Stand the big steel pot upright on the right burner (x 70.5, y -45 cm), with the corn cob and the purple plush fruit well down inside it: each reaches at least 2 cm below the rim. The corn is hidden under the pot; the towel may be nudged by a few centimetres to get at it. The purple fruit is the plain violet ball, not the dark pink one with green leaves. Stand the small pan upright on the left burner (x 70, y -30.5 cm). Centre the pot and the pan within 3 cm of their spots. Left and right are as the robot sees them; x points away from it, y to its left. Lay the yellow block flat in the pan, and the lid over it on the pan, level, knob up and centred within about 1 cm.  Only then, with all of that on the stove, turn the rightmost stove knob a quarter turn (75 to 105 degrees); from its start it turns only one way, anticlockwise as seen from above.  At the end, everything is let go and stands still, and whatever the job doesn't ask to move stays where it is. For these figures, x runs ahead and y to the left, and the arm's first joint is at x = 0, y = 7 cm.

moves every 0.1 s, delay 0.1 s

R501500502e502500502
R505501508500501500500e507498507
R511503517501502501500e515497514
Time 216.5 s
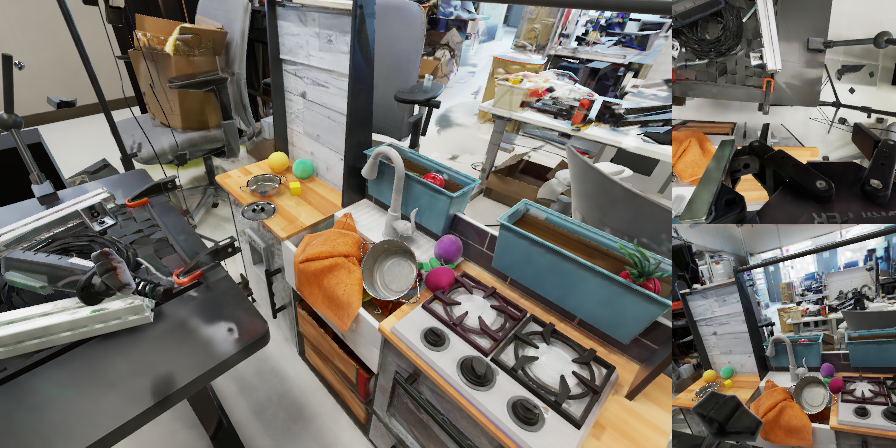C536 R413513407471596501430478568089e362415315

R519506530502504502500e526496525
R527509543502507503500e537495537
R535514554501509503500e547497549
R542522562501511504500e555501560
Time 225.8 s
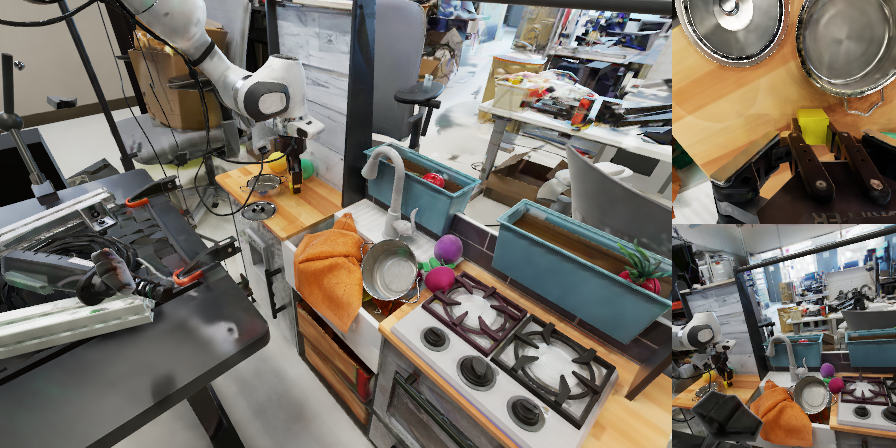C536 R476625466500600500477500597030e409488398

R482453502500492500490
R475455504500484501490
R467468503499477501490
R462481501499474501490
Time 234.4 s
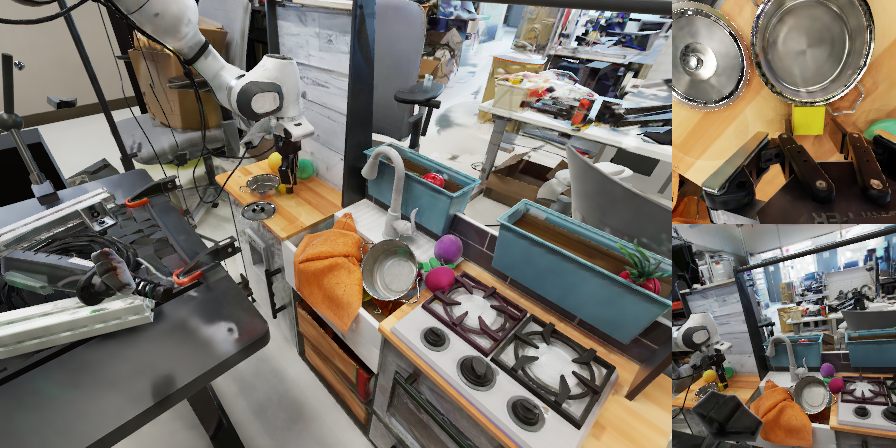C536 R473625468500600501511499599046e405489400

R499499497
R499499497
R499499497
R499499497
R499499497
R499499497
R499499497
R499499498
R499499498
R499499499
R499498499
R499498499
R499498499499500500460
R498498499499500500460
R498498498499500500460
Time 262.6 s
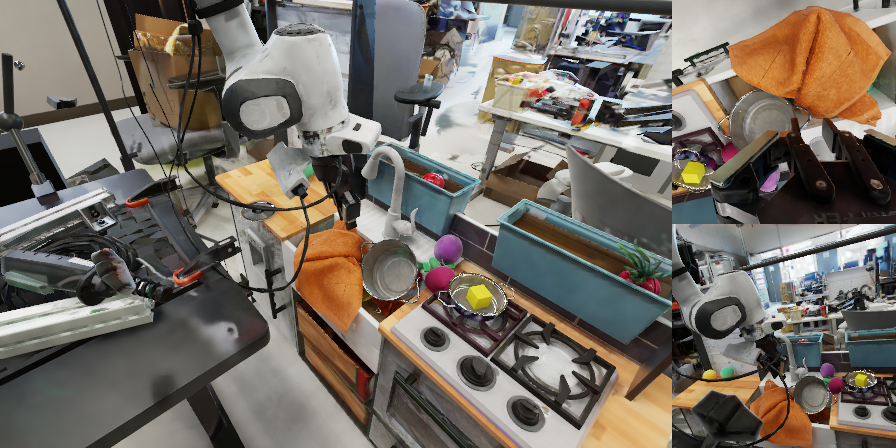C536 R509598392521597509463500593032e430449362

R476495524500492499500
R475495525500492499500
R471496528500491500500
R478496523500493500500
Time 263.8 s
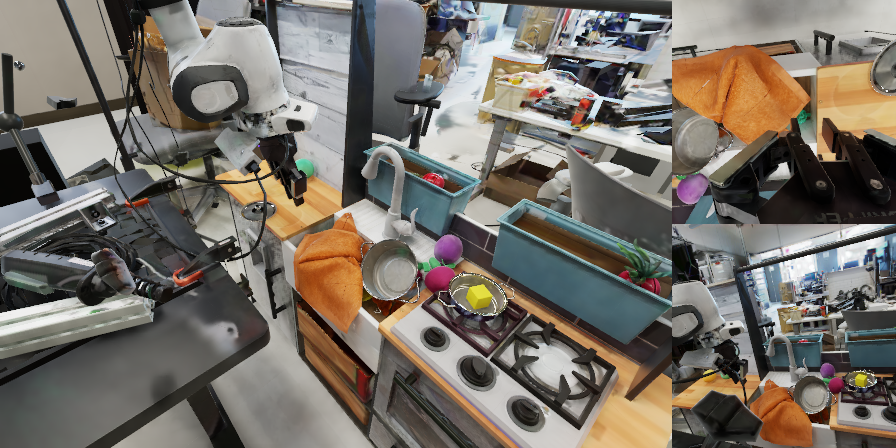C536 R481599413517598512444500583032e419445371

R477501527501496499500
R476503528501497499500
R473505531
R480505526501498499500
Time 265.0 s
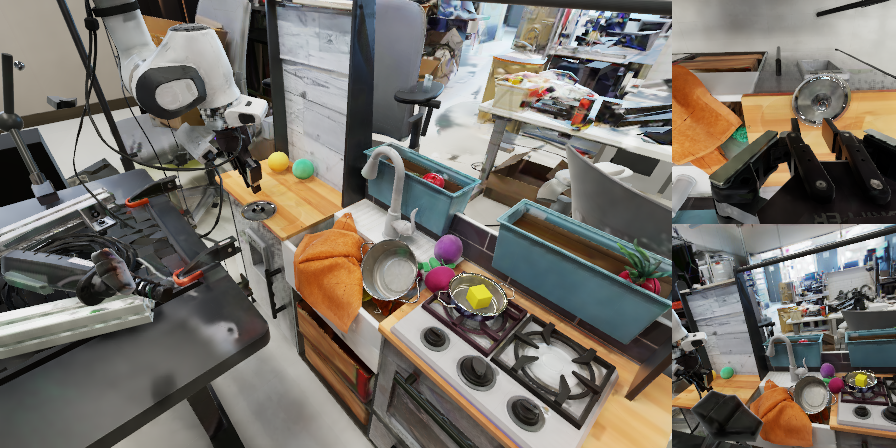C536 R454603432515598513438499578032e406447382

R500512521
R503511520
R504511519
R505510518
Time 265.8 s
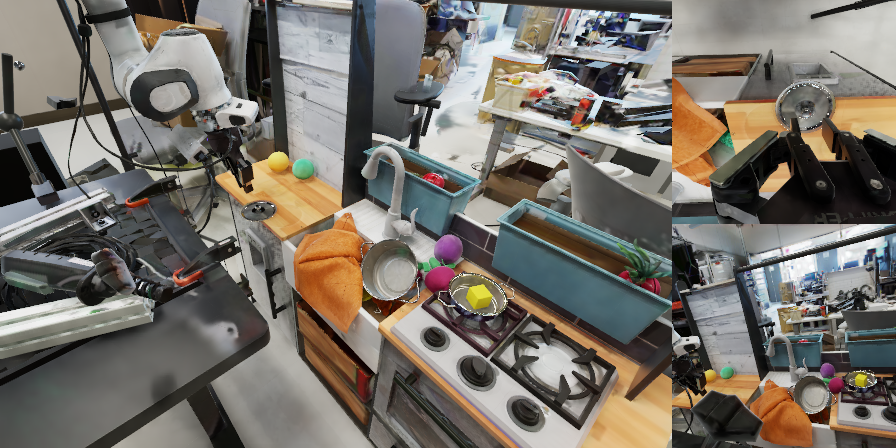C536 R449606436515598513438499578032e402449386

R509508514
R511507513
R511507513
R510507512
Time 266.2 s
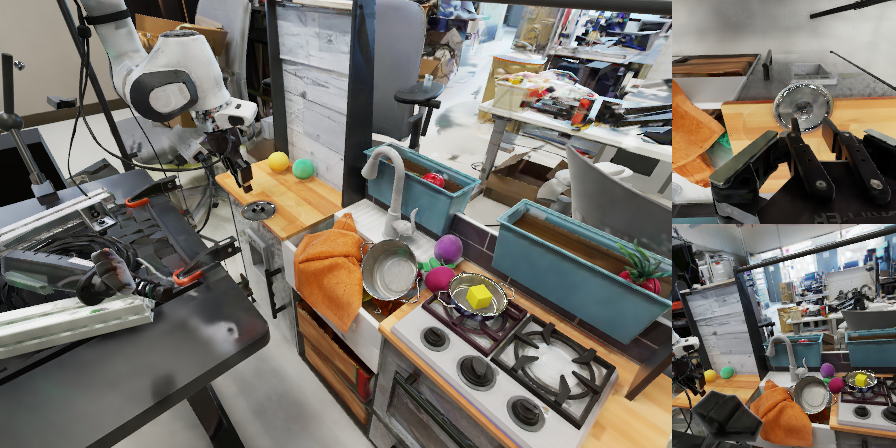C536 R449606437515598513438499578032e402450387

R508507511
R506505508
R504503505
R502501502
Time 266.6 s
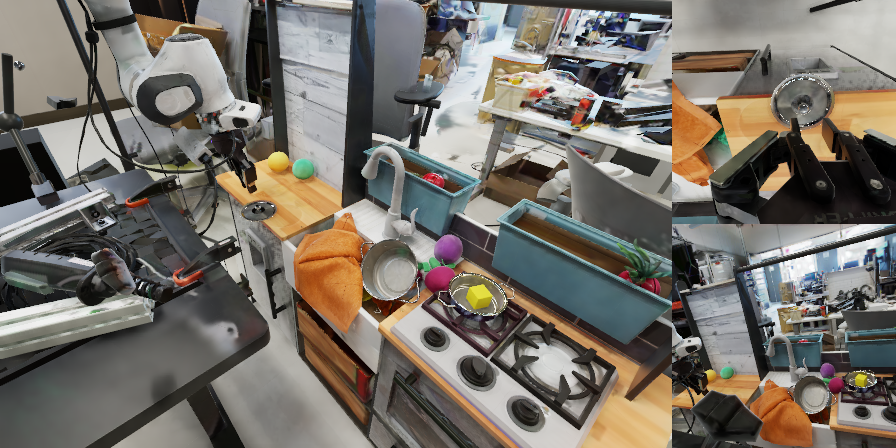C536 R451608439516598513439499579032e402452388

hold
R499498499
R499497499
R499497499
R499497499
R499497499
R499497499
R499497499
R499497499
R499498498
R498498498
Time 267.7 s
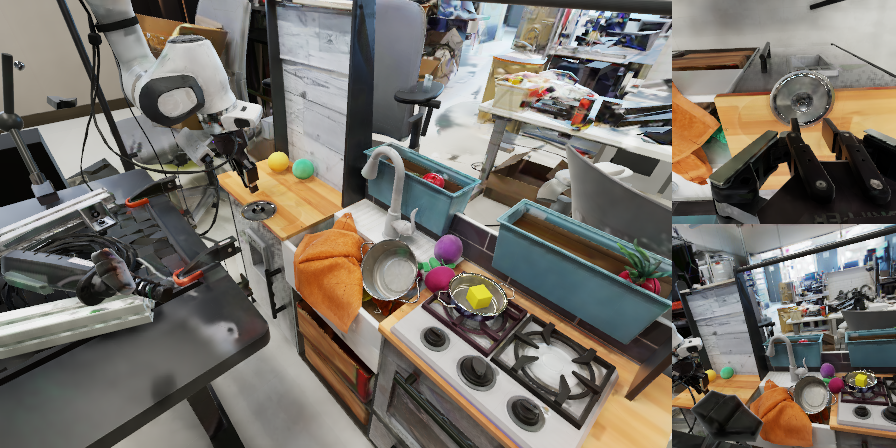C536 R451608440517598514439499579032e402453389

R498499498
R498499497
R498500497
R498500497
hold
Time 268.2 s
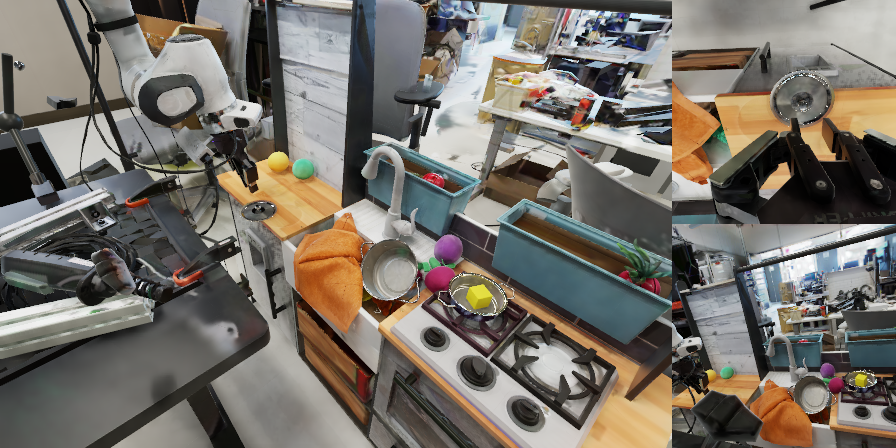C536 R451608440517598513439499579032e402452389

hold
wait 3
R502513503
R504523504
R505531506
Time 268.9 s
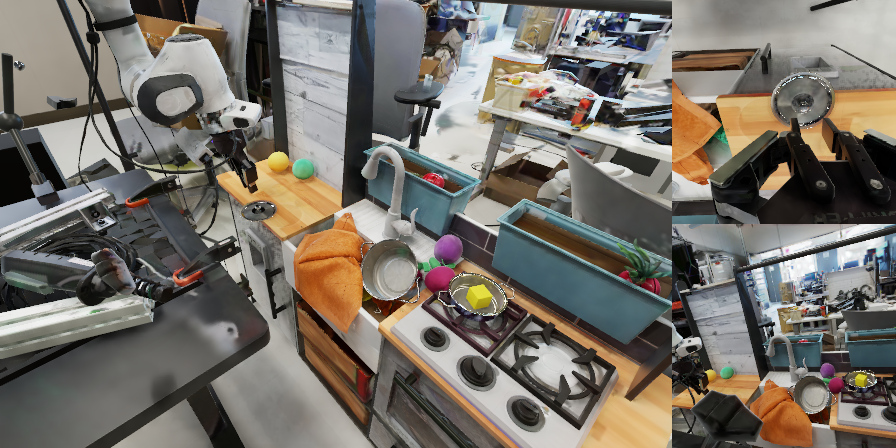C536 R451608440516598513439500579032e402452389

R506530507
R509531510
R510529511
R510527511
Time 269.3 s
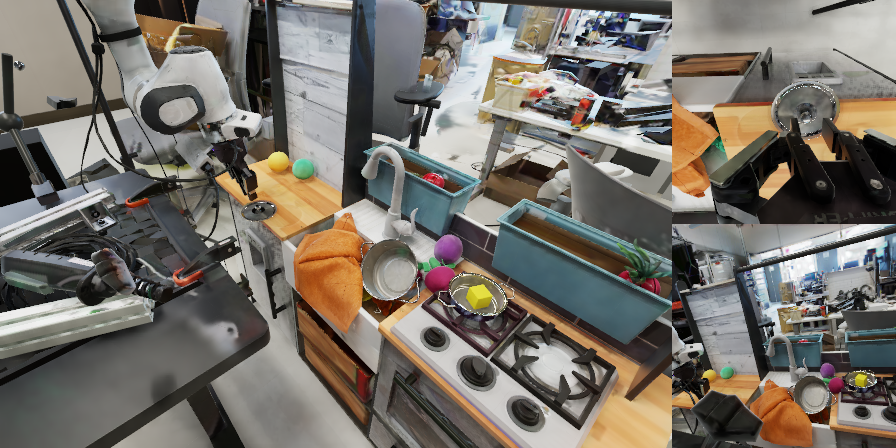C536 R450614439516598512439500579032e403456391

R509523511
R509521510
R509520510
R508520510
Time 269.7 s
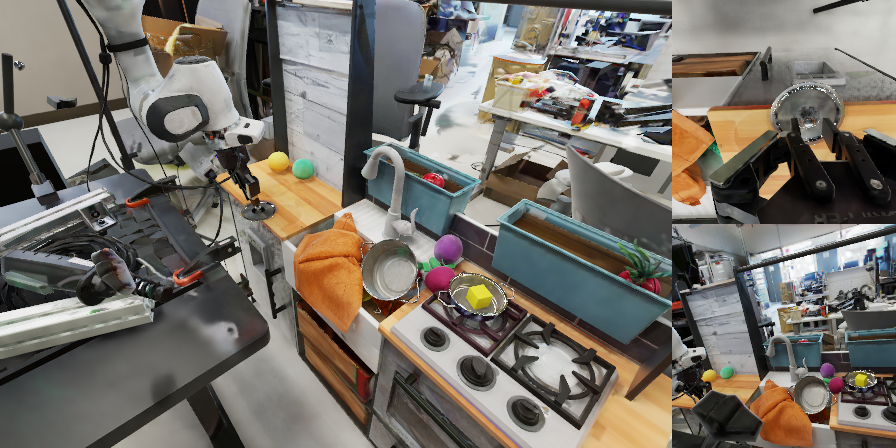C536 R451618439516598512439500579032e404460392

R508520510
R508521509
R508518509
R507515508
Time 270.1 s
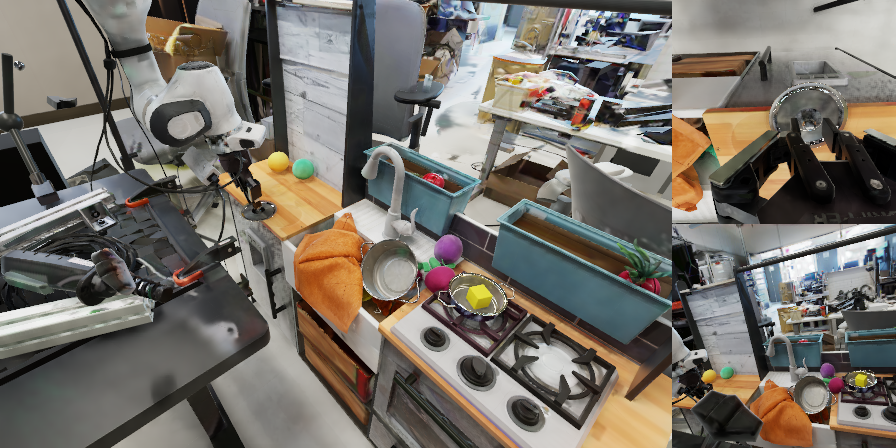C536 R452620440516598512439500579032e405462393

R507513508
R506511508
R506510508
R505510507
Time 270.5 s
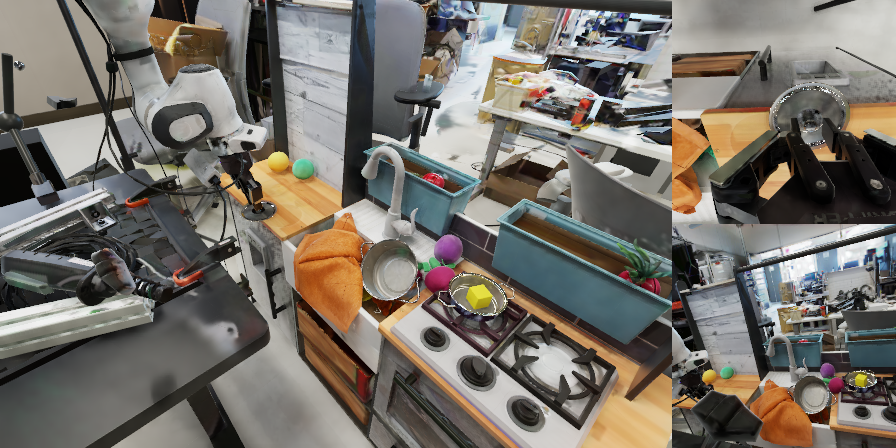C536 R452621440516598512439500579032e406464393

R505510506
R504508504
R502505502
R501501501
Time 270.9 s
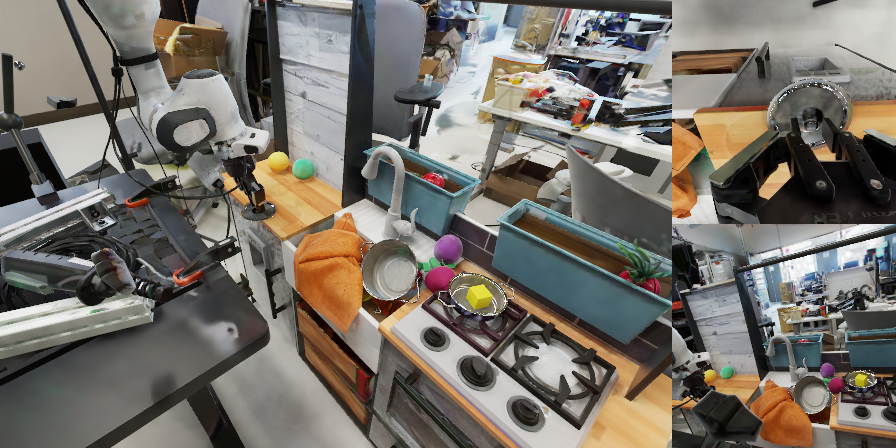C536 R453624442516598513439499579032e407466394

R499499501
R499497500
R499497500
R499498499
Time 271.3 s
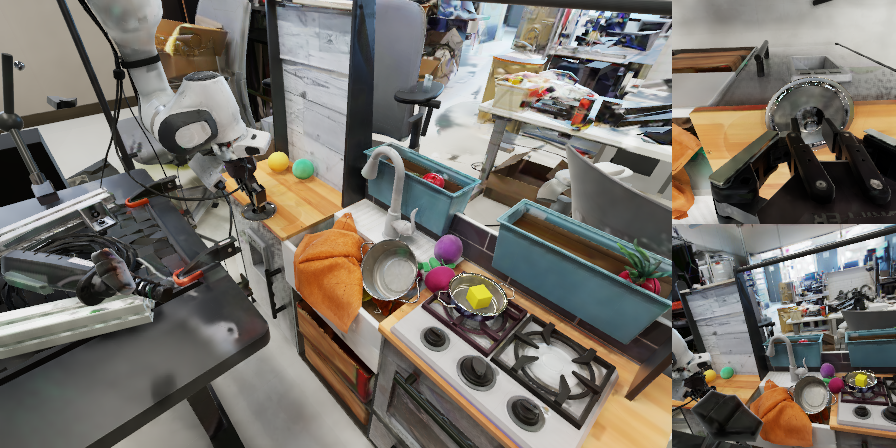C536 R454624442516598514438499579032e408467394

R499498499
R499498499
R499498499
R499498499
R499498499
R499498499
R499498499
R499498499
R498498498
R498499498
R498499497
R498500497
R498500498
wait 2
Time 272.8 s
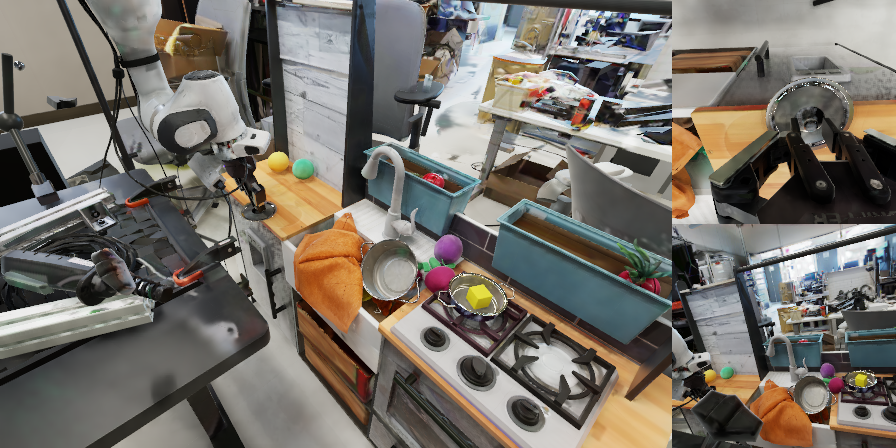C536 R453624442516598514439499579032e408467394

hold
hold
R500500500499500500468
R500500500499500500468
R501500500499500500471
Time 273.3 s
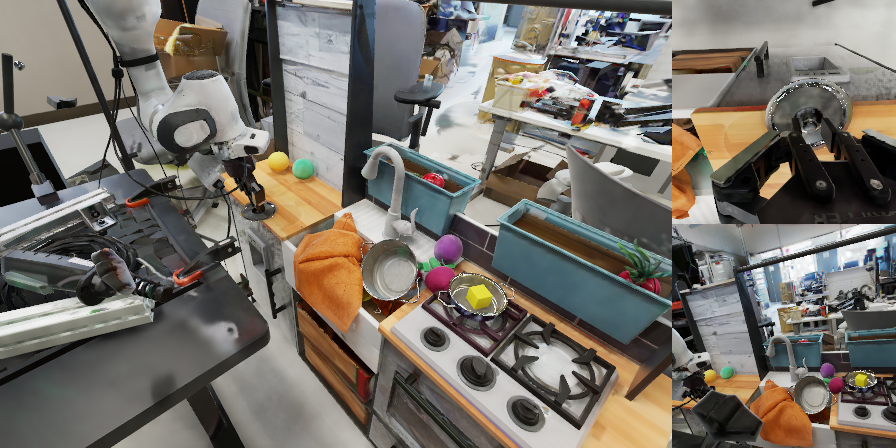C536 R453624442516598513439499579025e407467394

R501500499500500500480
R501500499500500500484
R501500499500500500484
R501500499500500500484
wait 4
R507480498
R515460496
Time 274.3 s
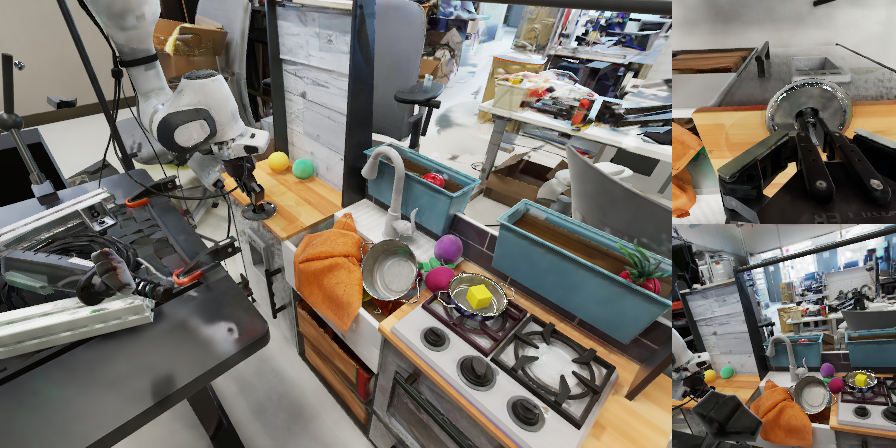C536 R453624442517598513439500579016e407467394

R525456489
R532458483
R535466478
R525480482
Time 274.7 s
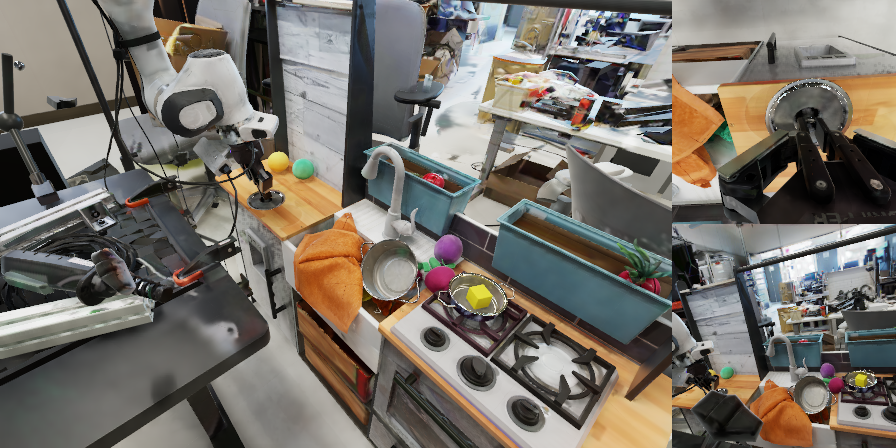C536 R461613440517598513440500580016e408459389

R525485481
R526487482
R531486481
R524488486
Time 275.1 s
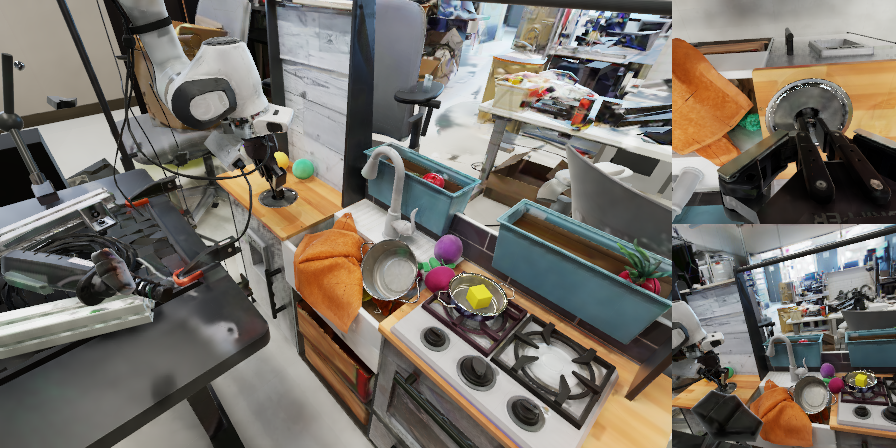C536 R470608433517598513441500581016e412454384

R526488485
R528488483
R532488480500497501490
R524491486
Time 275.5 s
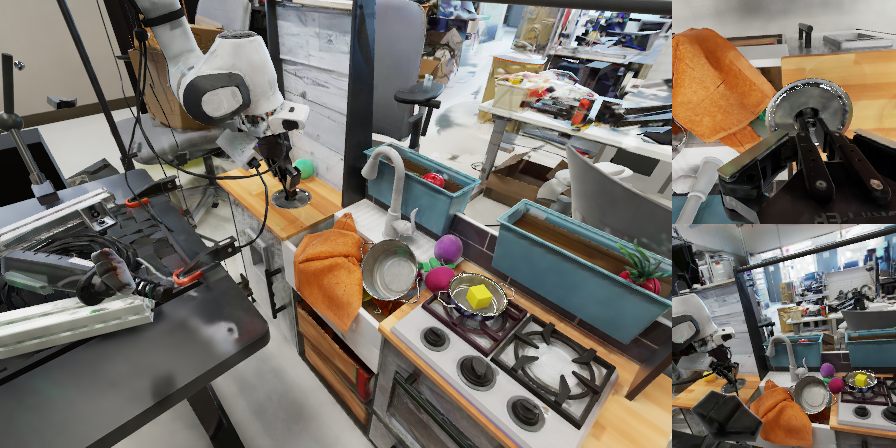C536 R479604427517598512441501581016e416452379

R526492486501497501490
R529493485502497500490
R534494482502497500490
R527496488501497500490
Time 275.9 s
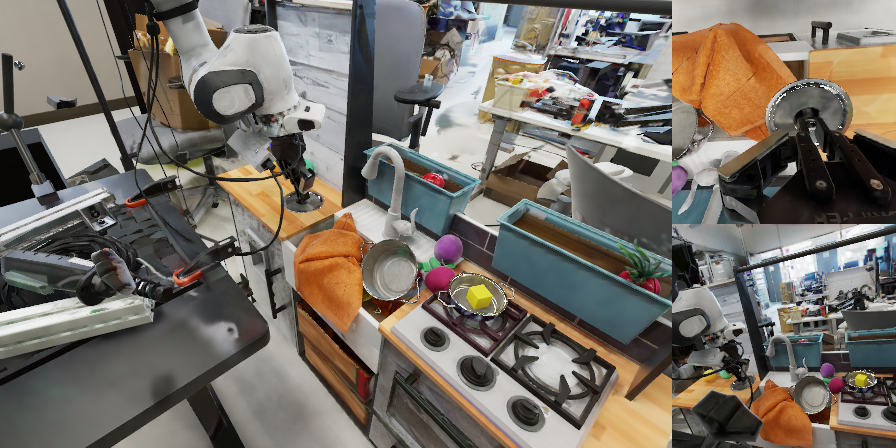C536 R487602419517598511441501581016e420450374

R530496487501497500490
R531496486501497500490
R535496483502497500490
R528497488502497500490
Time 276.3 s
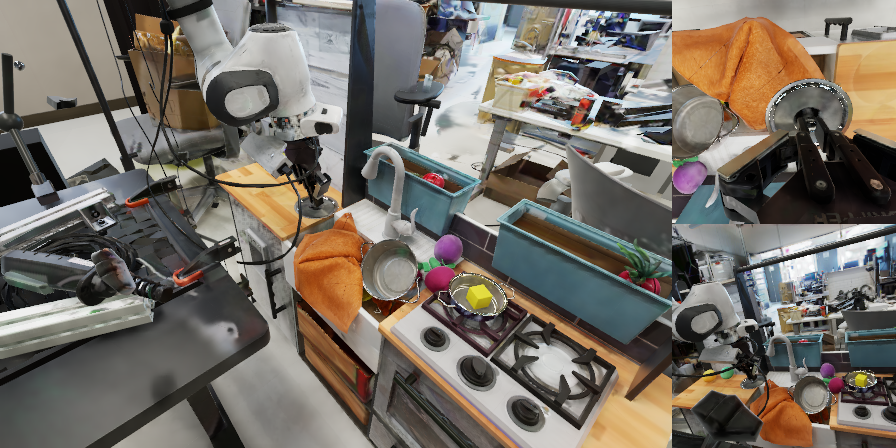C536 R495601412517598511441501581016e425450370

R531497486502497500490
R533497485502497500490
R537496482501497500490
R530498489501497500490
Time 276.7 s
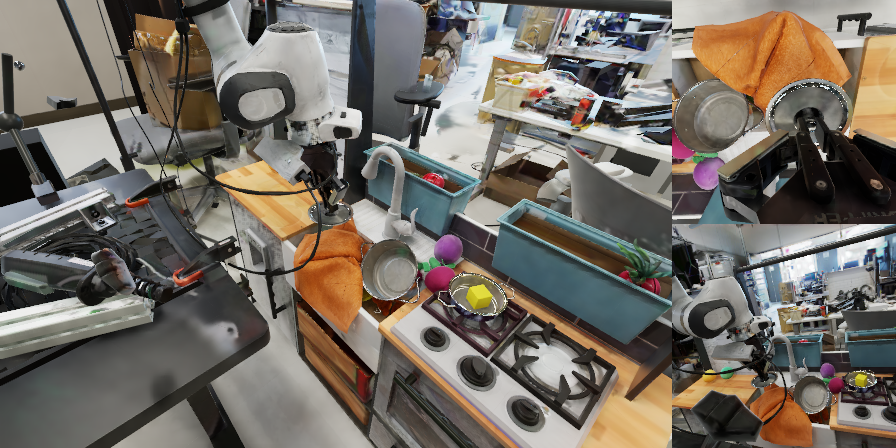C536 R502600405517598511441501581016e428450365

R532498488501497500490
R534499486502497500490
R538500482502497500490
R532502488502497500490
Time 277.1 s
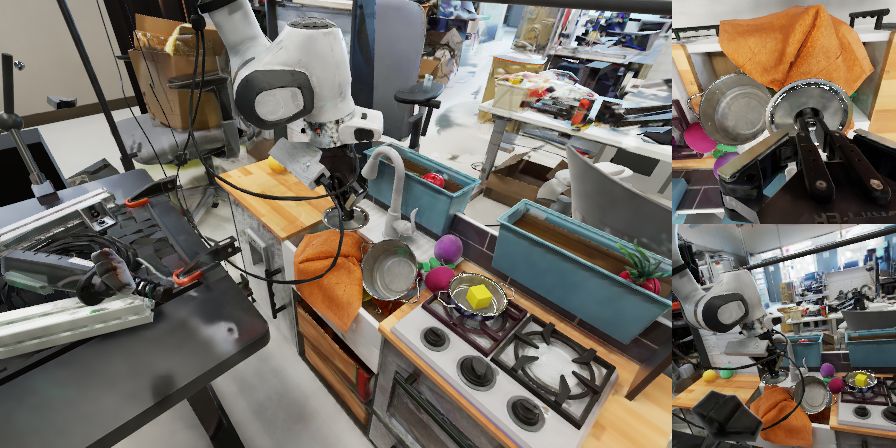C536 R511597397516598511441500581016e432450360

R534503486501497499490
R537504486501497499490
R541505484501497499490
R534506489502497499490
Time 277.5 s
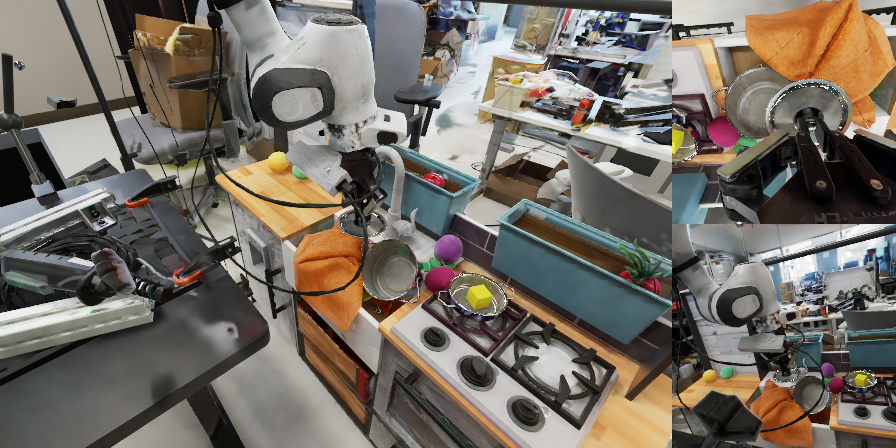C536 R519596390516598511441500581016e435451355

R537507487502497499490
R539508486502497499490
R544507483501497499490
R536507489501497499490
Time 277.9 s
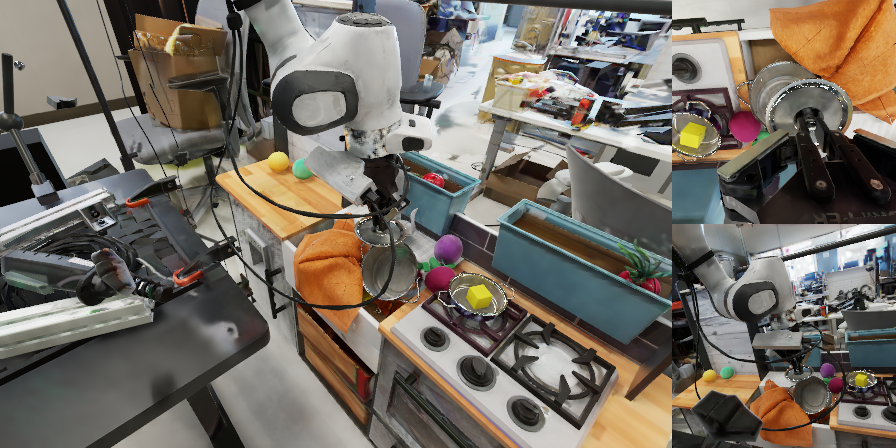C536 R526595384516598512441500581016e437453351

R538508488501501499490
R540509486501504499490
R545509482501507499490
R538509488501506499490
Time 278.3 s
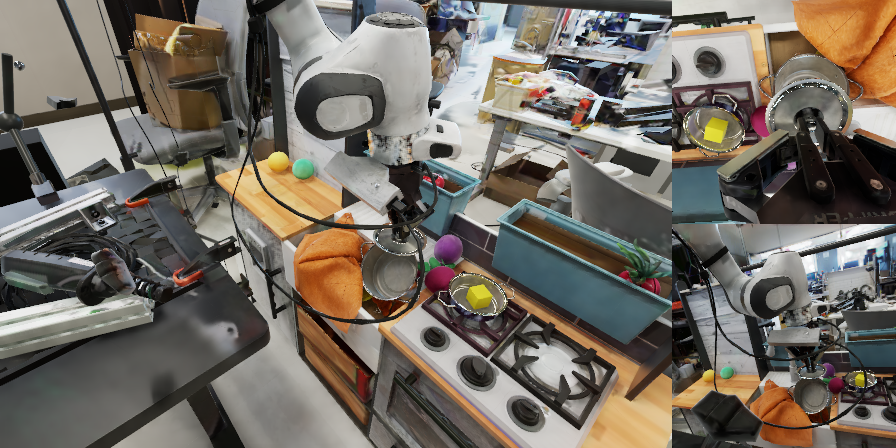C536 R535594377516598511443500582016e440455348

R540510487502507499490
R542510487502509499490
R547510483502511499490
R539510489502509499490
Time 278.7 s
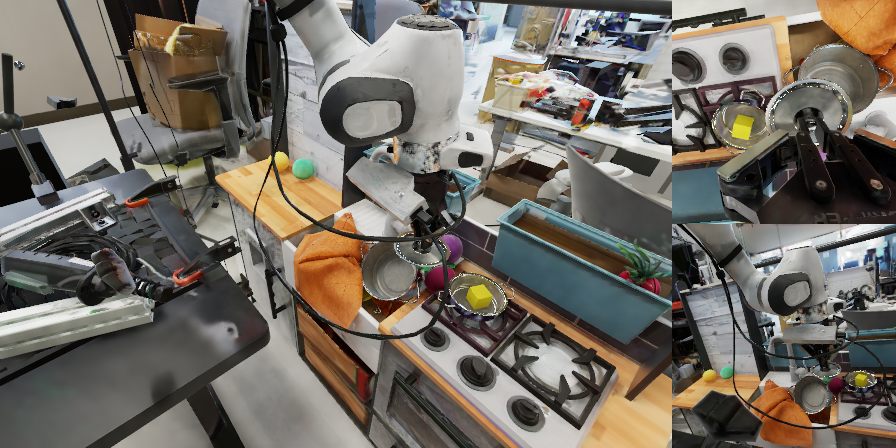C536 R545594369517598509449500586016e444460346

R541511489502509499490
R543512488502510499490
R548512485502512499490
R540512491502509498490
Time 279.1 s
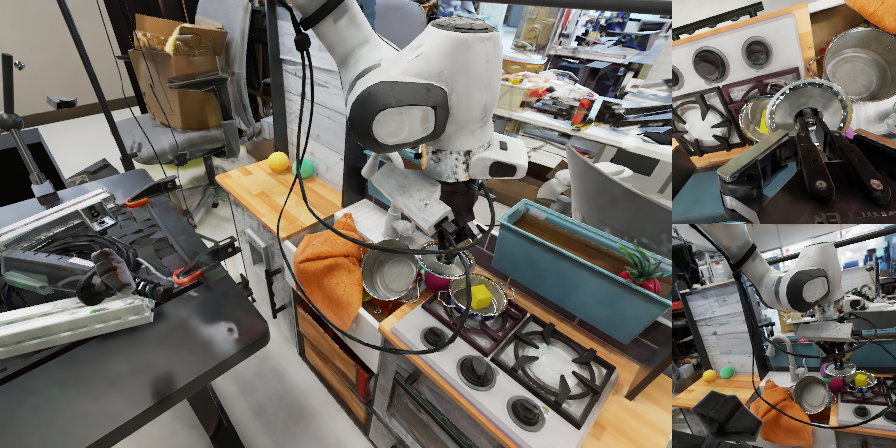C536 R554594362517598507458501591016e446466345

R539516492502508498490
R536520494503508498490
R535521495503508499490
R530519498503506499490
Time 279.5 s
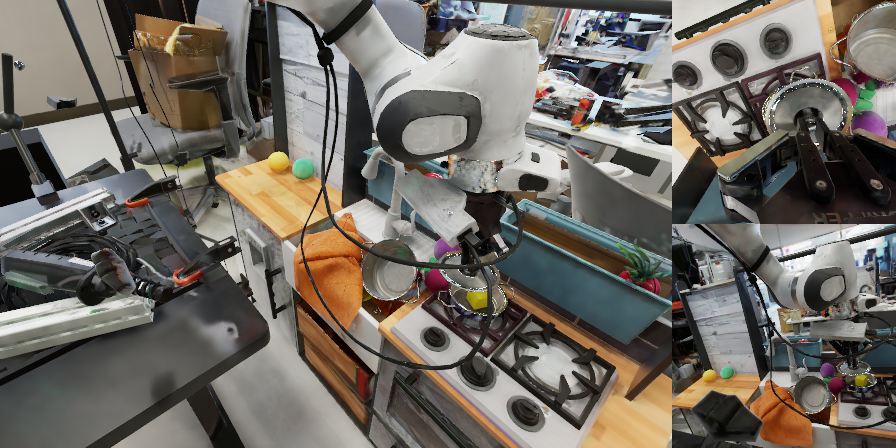C536 R562596356518598506466501594016e449473343

R524522502502503498490
R518523507502502498490
R514524509502501498490
R512522509
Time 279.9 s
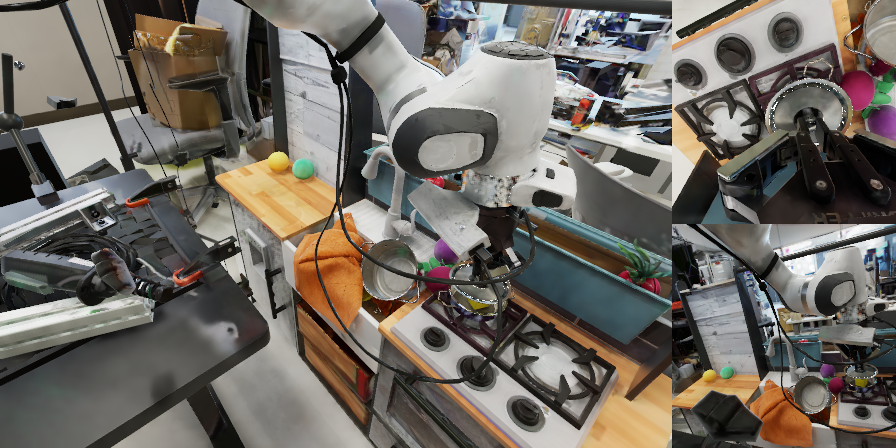C536 R566599354518598505469501595016e451479342

R511519509502501498490
R511518508503501498490
R511517508503501498490
R511517507503501498490
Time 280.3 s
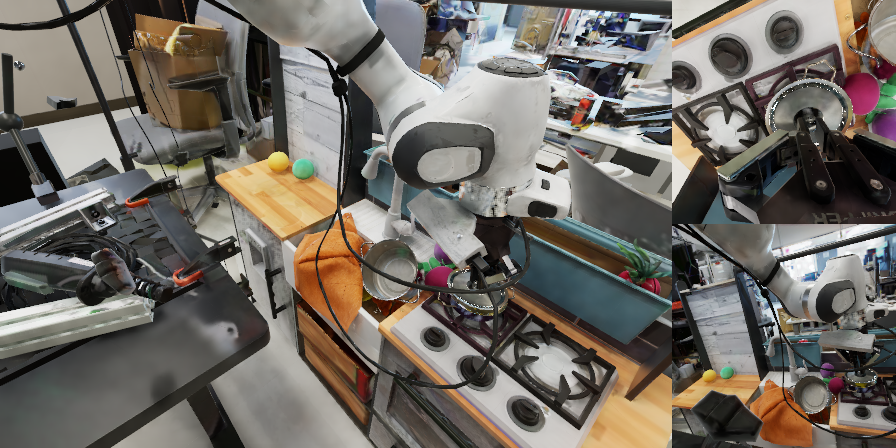C536 R566603354518598505469501595016e452483342

R511515507502501498490
R510512508502500498490
R510510508502500498490
R510508508502500498490
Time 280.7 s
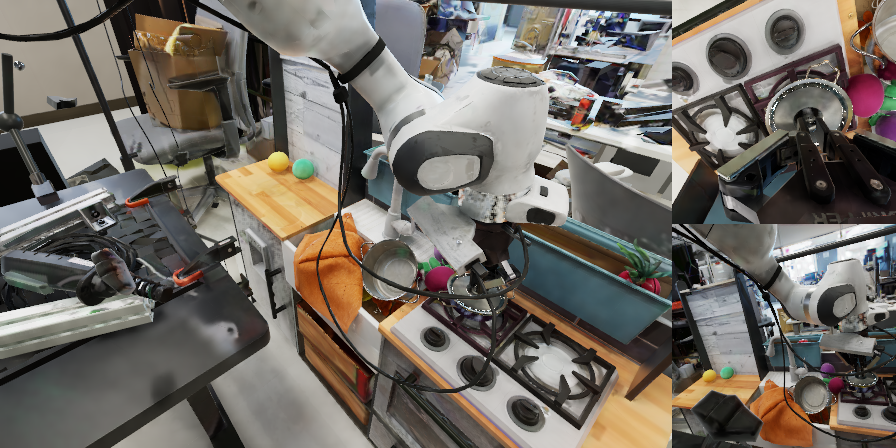C536 R566606354518598505469501595016e452485342

R509508508502500498490
R509508507502501498490
R508507507
R508504506
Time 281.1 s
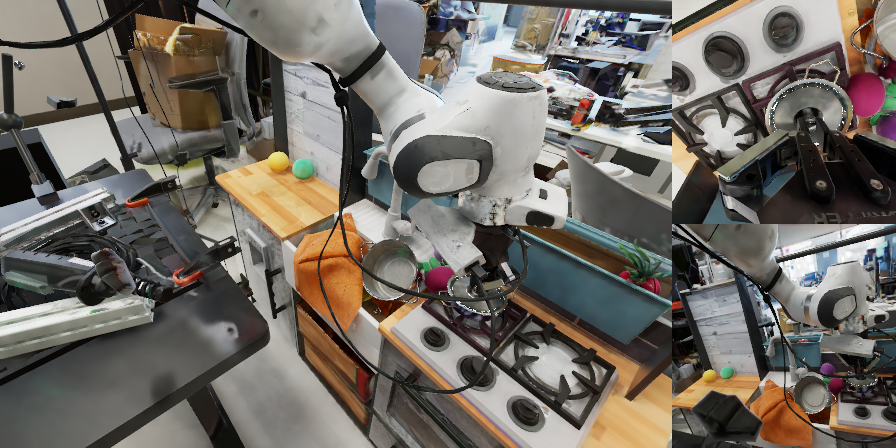C536 R567607355518598505470500595016e452487342

R506501504
R503500502
hold
hold
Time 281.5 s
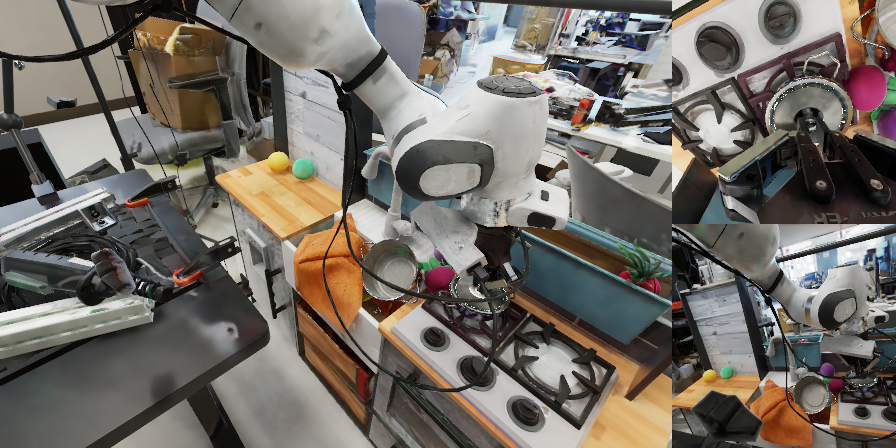C536 R569608356520598506470500595016e452489342

hold
hold
R499500500500499500524
R499500500500499500524
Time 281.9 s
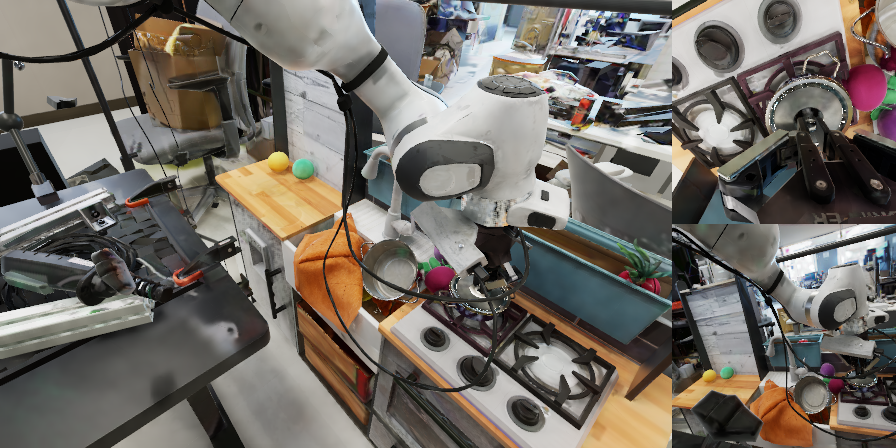C536 R569608356520598507470500595016e452489342

R499500500500499500524
R499500500500499500517
R500498500500499500508
R500498500
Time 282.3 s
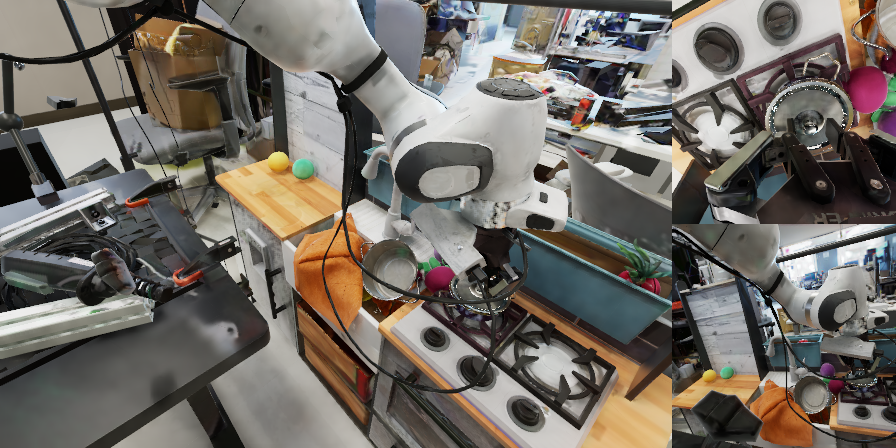C536 R569608356519598506470500595040e452489342

R500498500
R500498500
R500498500
R500498500
R500498500
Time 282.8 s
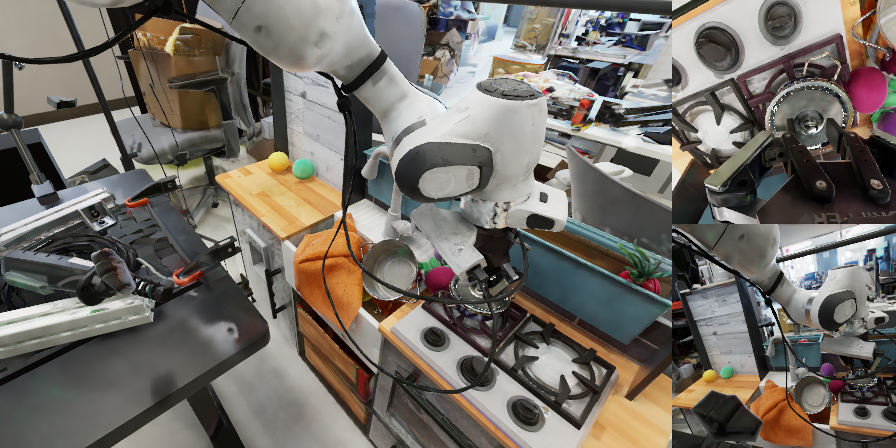C536 R569608356519598506469500595040e452489342

R500498500
R500484500
R499471500
R487469509
R471472517
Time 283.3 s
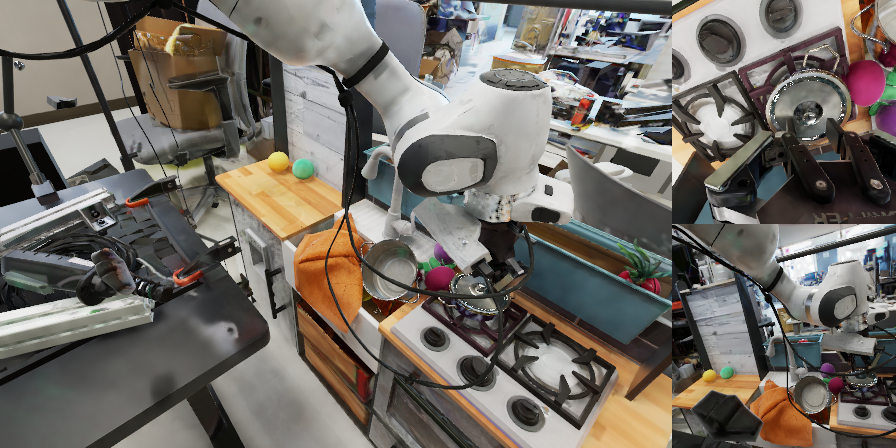C536 R570606356521598507469500595040e452488342

R464482518
R457492521
R452499521
R450503521
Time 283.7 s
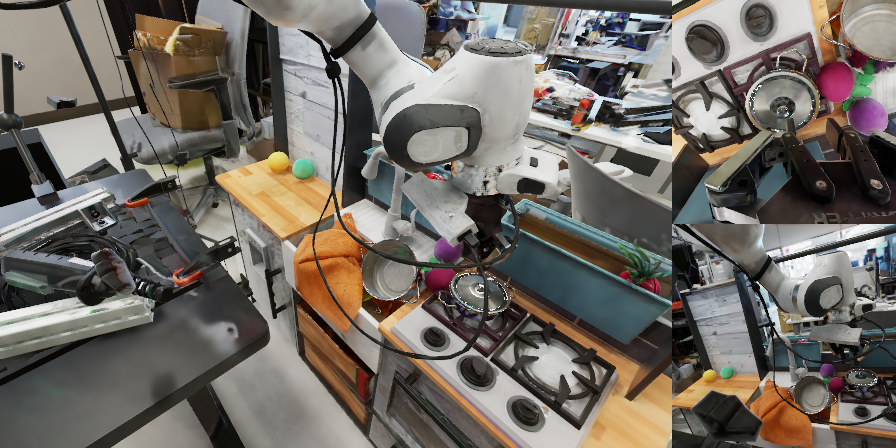C536 R564599364521598508468499595040e450478346

R449504523499503502500
R449503524499503501500
R451502524500504501500
R462499515500504501500
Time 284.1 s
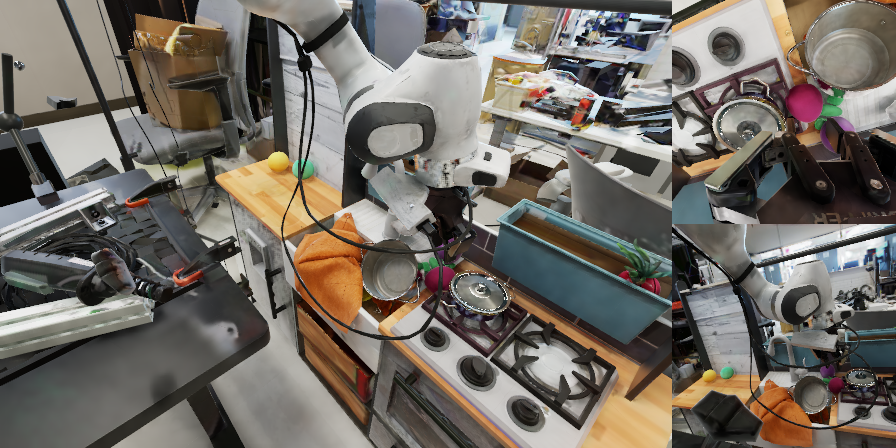C536 R553601372520598508467499594040e446472351

R470498509505507505500
R477497505511510509500
R481497504515512512500
R482498505518512514500
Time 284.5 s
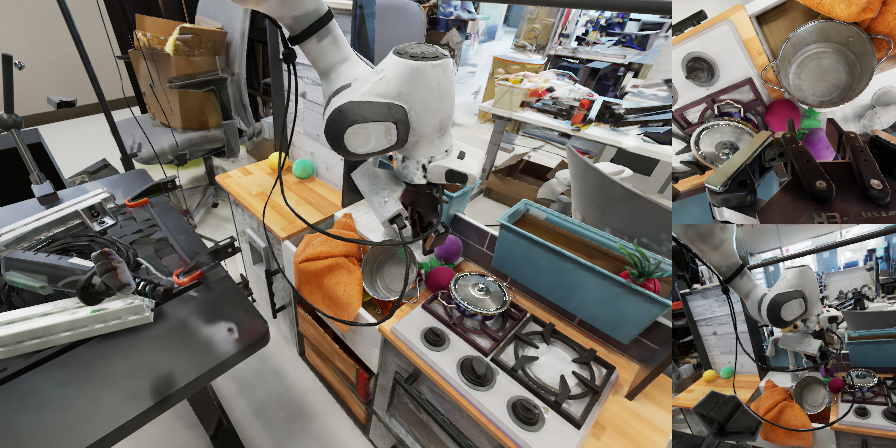C536 R546602378517598512472493596040e445468352

R483498507519512515500
R485498510520511515500
R487498513520510514500
R489499514520510514500
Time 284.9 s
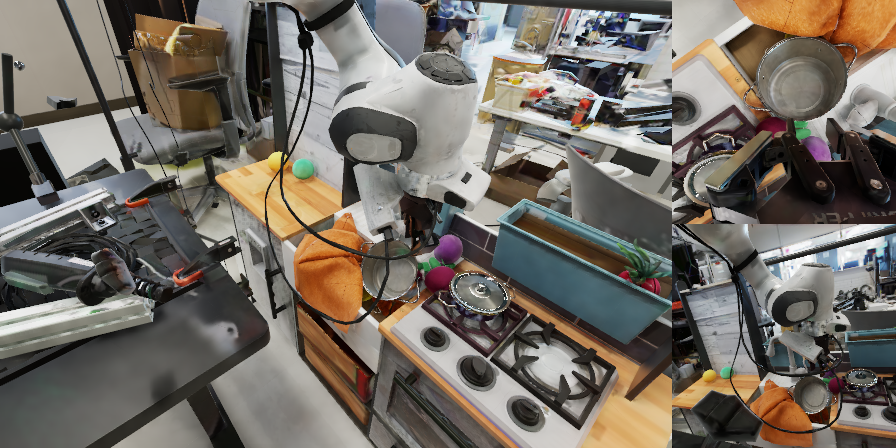C536 R542603379508596526485475596040e447467345

R490501514519509513500
R492504513518509512500
R495506512515507511500
R495507511514507510500
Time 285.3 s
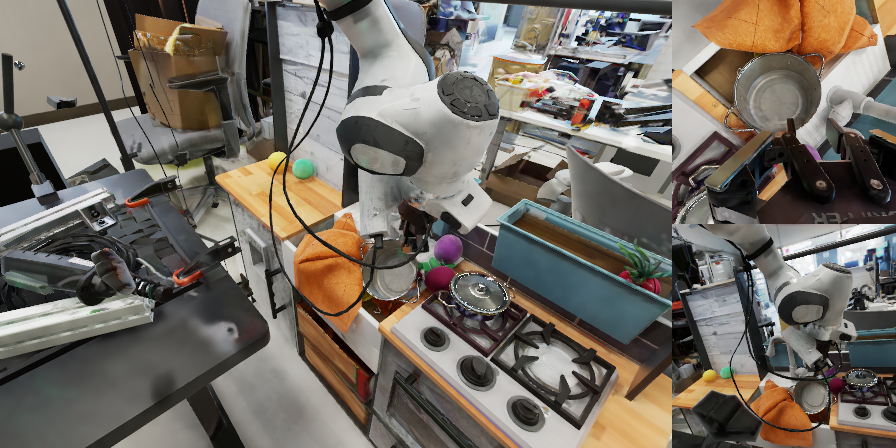C536 R538601382499589545500455589040e449468337

R496507512514507510500
R496506512514507510500
R498505508510505507500
R500504505507503505500
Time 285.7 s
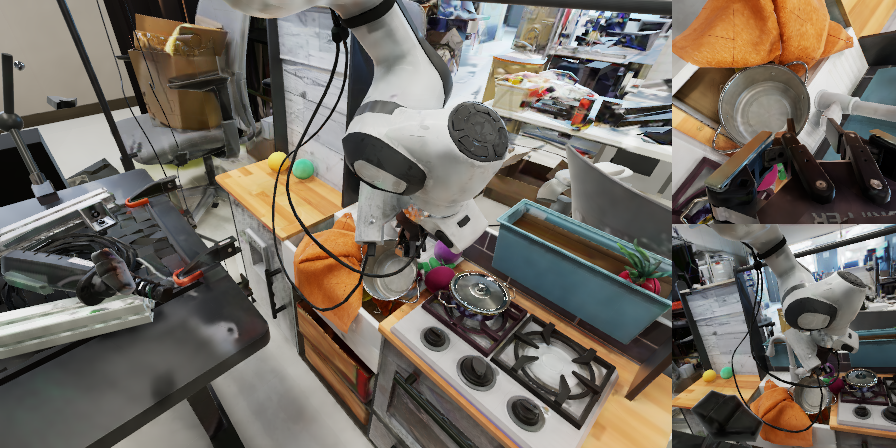C536 R536602385495583556510445583040e451471332

R500503504504501503500
R500503504503500502500
R499503504
R499503503
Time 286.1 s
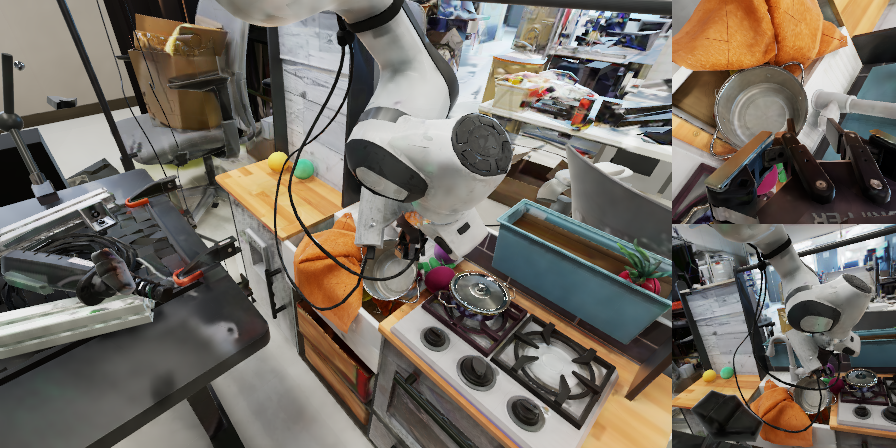C536 R536602385495581558513443581040e451473331

R499503501
R500503500
hold
hold
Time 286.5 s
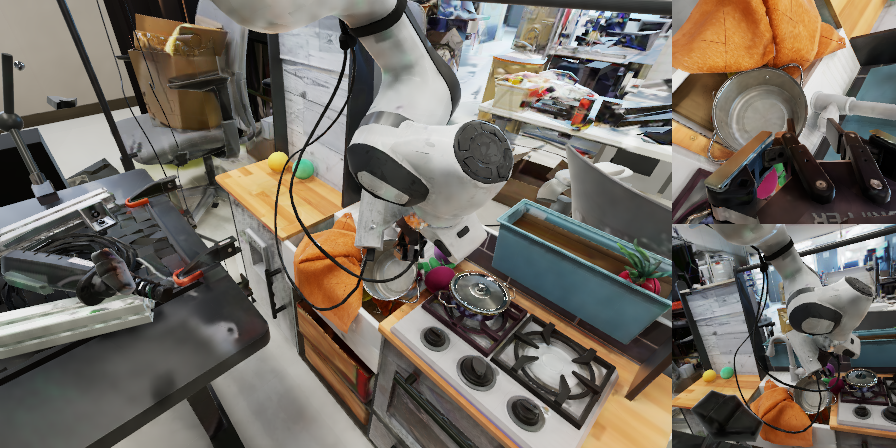C536 R536603386494580560513441580040e452474330

hold
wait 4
R499509506
R498517512500501500500
R498520514
